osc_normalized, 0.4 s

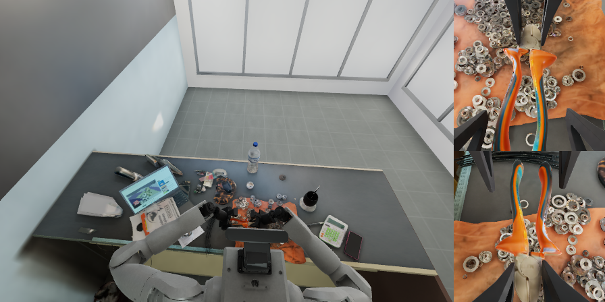R 420 -40 96, 3 71 -71, 100 -4 0, 25. L 424 58 100, 0 -71 -71, -100 -1 1, 75. Camera -67 67 1247, 67 4 -74, 5 -100 -1

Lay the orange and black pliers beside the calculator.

[-0.043, -0.349, 0.006, 0.003, -0.008, -0.130, 1.00, -0.023, 0.350, 0.026, 0.025, 0.004, 0.128, -0.99]
